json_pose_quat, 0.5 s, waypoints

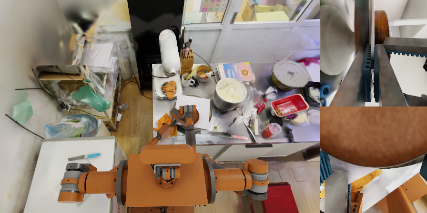R 439 -144 141, 16 -12 -98, -66 -75 -1, 88. L 451 -98 117, 69 -72 -2, 2 -1 100, 2. Camera -93 27 1368, 48 -2 -88, -2 -100 1
{"right": {"position": [0.439, -0.144, 0.141], "rotation": [0.030, 0.931, -0.351, 0.096], "gripper": 0.088}, "left": {"position": [0.451, -0.098, 0.117], "rotation": [0.650, 0.662, 0.268, 0.260], "gripper": 0.002}}

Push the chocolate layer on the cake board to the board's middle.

{"right": {"position": [0.464, -0.166, 0.142], "rotation": [0.030, 0.931, -0.350, 0.097]}, "left": {"position": [0.452, -0.096, 0.117], "rotation": [0.646, 0.666, 0.266, 0.260], "gripper": 0.000}}
